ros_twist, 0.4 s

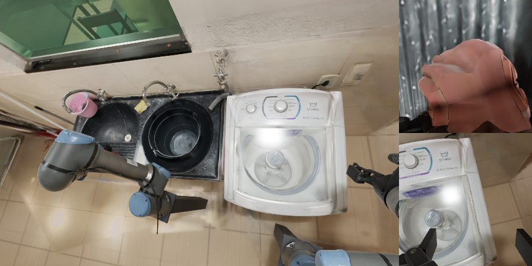R 369 -434 437, 50 2 -87, 0 -100 -2, 87. L 150 862 -25, -17 -4 -98, -96 -23 17, 72. Camera 192 -156 1120, 23 35 -91, 30 -91 -28

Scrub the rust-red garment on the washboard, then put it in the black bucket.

right_twist: {linear: {x: 0.000, y: 0.000, z: 0.000}, angular: {x: 0.00, y: 0.00, z: 0.00}}
right_gripper: {position: 0.088}
left_twist: {linear: {x: 0.002, y: 0.000, z: -0.001}, angular: {x: 0.00, y: 0.00, z: 0.00}}
left_gripper: {position: 0.033}
